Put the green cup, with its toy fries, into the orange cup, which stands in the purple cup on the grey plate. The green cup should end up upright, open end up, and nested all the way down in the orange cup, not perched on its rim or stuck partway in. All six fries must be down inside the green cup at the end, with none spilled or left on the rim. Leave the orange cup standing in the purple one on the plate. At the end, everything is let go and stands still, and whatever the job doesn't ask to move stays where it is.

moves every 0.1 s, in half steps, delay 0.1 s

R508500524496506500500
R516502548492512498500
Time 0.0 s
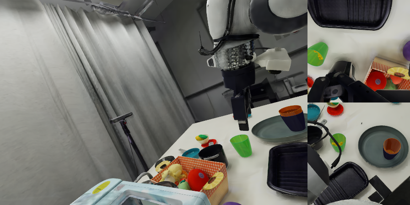C502 R552547356490596525435512425088e642437271

R525504575490516497500
R528508592487518496500
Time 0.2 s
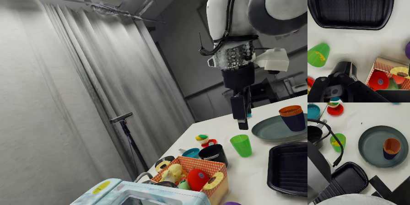C502 R553547359490596524432511427088e641437272

R527510594485516495500
R524514595485514495500
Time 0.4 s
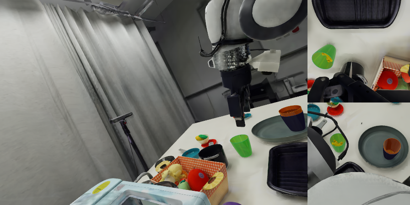C502 R556548366491597523429510431088e639437275

R523518597485512495500
R523520592485512495500
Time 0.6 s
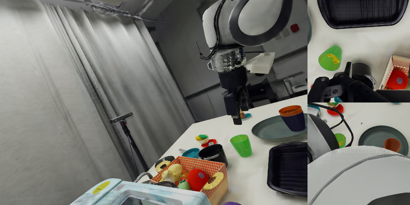C502 R558549372493598521426509434088e636437280

R523524592484512496500
R523528592484514496500
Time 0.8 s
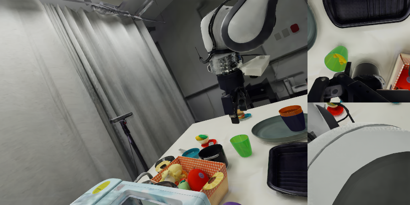C502 R560550379494598518423507436088e633437284

R522530589484512496500
R522536589485512495500
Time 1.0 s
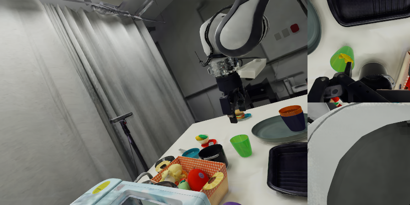C502 R562552385495599516421506439088e630437289

R522540589485512495500
R520542586484512496500
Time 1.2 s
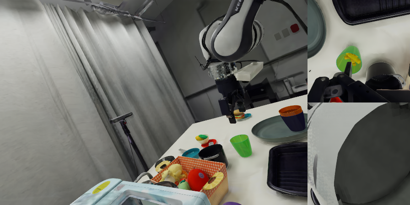C502 R564555392496599514419505442088e626438294

R520550581484512496500
R517552573484512496500
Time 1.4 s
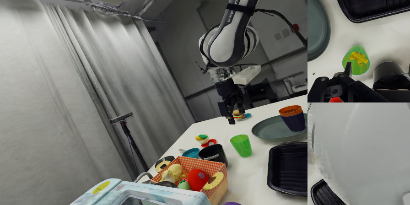C502 R566558398497599511416504445088e623440300

R513552564486510497500
R509544554487508498500
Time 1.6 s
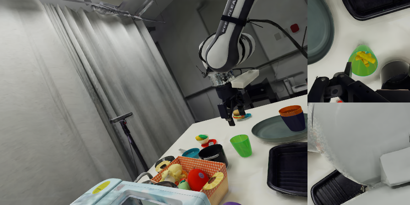C502 R568562403498600508414503448088e620442305

R505528536490504497500
R503524526490504497500
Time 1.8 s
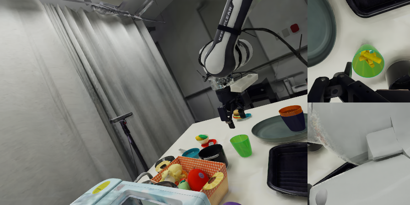C502 R569566406499600506413502450088e618444309

R503520517490504497500
R502520514491504500500
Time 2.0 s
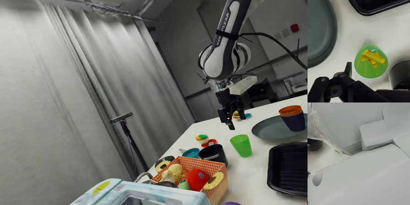C502 R569568408499600505413502451088e616445312

R503518513491504500500
R504518511492504498500
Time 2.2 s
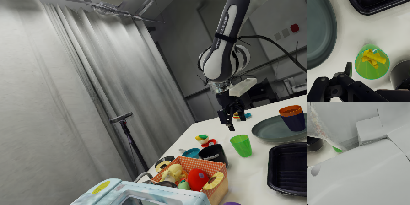C502 R569570409499600504412502452088e616446313

R504516511492504498500
R504516511492504498500
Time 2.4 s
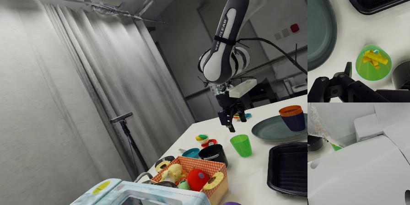C502 R569571410500600503412501453088e615447315

R504514509491506500500
R503510508494504499500
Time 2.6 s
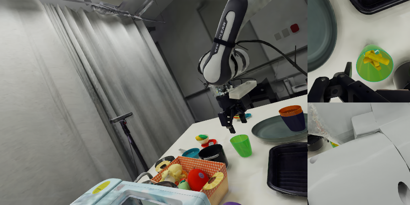C502 R569573410500600503411501454088e614448316

R504504506494504499500
hold
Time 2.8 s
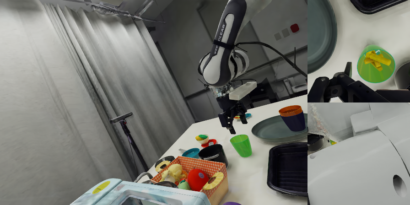C502 R569574411500600502411501454088e614448317

hold
R502496501
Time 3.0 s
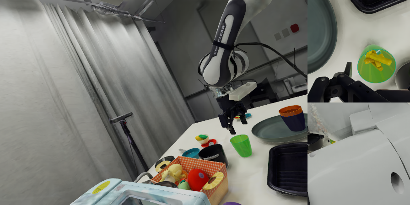C502 R569574411500600502411501454088e614449317

R503496499
hold
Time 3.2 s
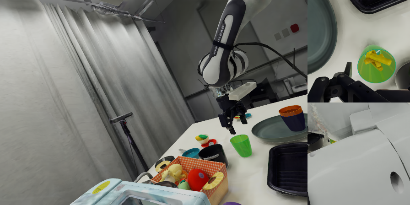C502 R569574411500600501411501455088e614449317

hold
hold
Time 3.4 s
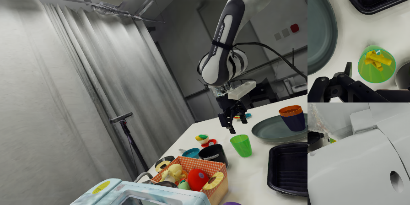C502 R570573411500600500411500455088e614449317

hold
hold
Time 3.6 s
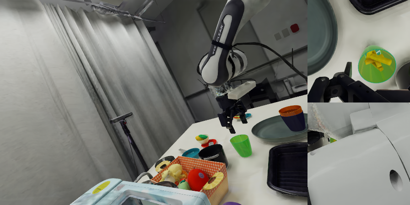C502 R570573411500600500410500456088e613449317

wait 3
R498516495
R497532492
R496546491
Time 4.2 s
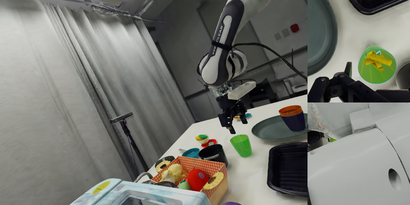C502 R570574411501600499410500456088e613449318

R495554493
R493556496
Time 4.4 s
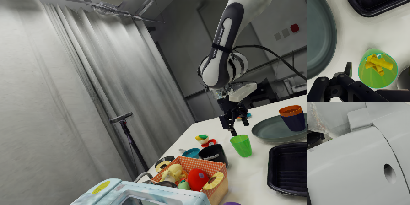C502 R570577410501600498410500456088e612450319

R492552498505498503500
R491548500505498503500
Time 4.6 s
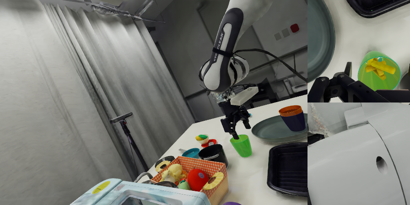C502 R570581410502600497410500456088e611452321

R491544500505498503500
R489536508504498504500
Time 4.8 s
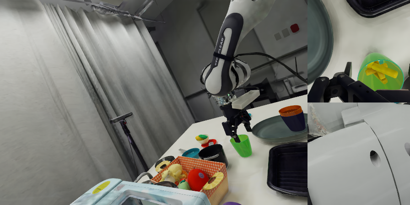C502 R570584410502600497410501456088e610453322

R486530515504498504500
R485520517504498504500
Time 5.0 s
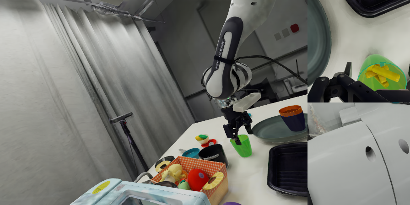C502 R570587410502600497410500456088e610454323

R482512522505496503500
R483506525505496503500
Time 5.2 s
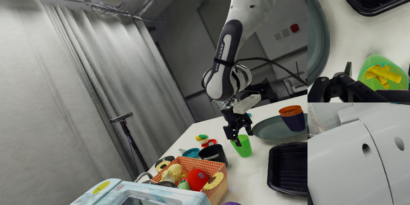C502 R569588411502600497410500457088e609455324

R482504527505496503500
R485504521505496503500
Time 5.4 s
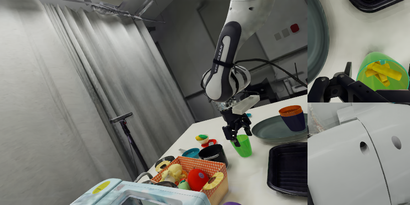C502 R569588412502600498410500456088e608456325

R486504520505496503500
R486504520
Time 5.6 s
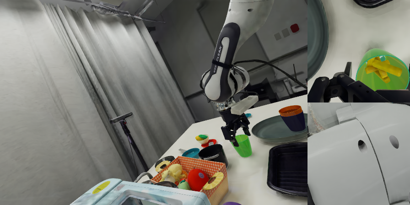C502 R568588413501600498410501456088e608456325

R487504516
R489504513
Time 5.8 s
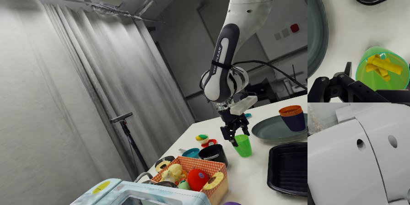C502 R567588414501600499410501456088e608457326

R492504507
R493502505
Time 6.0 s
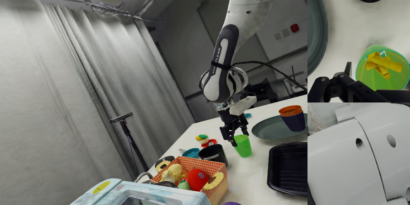C502 R567589415501600499410501456088e607457326

R496502504501498503489
R497502505501498503489
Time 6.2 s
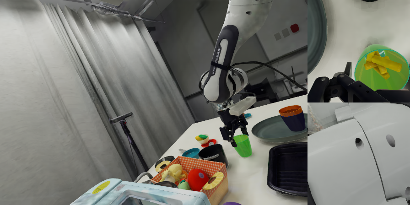C502 R566589415501600499410500455087e607457326

R500500504502500501460
R499502502502500501460
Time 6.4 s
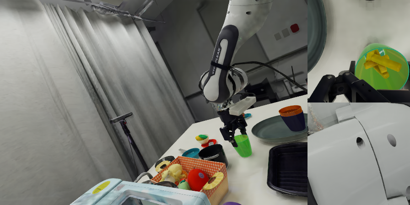C502 R566589416501600499411500455077e608457327

R498502499500500500460
R501506494500500500460
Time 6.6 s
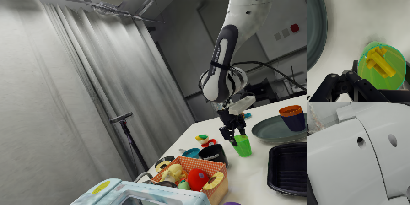C502 R566588416500600500411500455070e608457327

R501506494500500500460
R501506494500500500460
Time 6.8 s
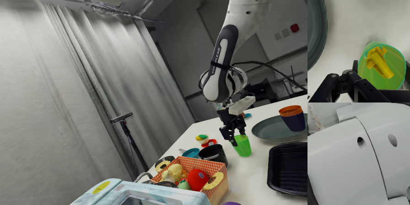C502 R566588416500600500411500455070e608457327

R501506494
R501506494
R501506494
R501506494
R501506494
R501506494
R503506495
R503506495
R501506494
R501486494
R501466494
R501426494500504500490
R503384495498506499490
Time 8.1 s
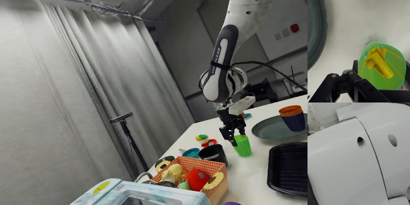C502 R566588416500600500411500455070e608457326

R511344492498514499490
R521320488496520498490
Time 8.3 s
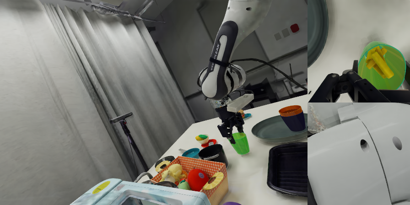C502 R565583417499600501411500455069e609455325

R526356488497518496490
R558374487497518496490
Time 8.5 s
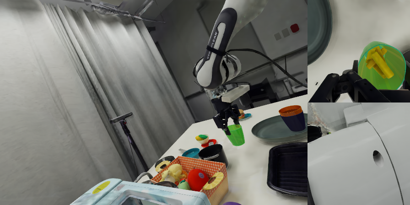C502 R565571417498600501409498459069e612452321

R588390486498520495490
R610418486496522494490
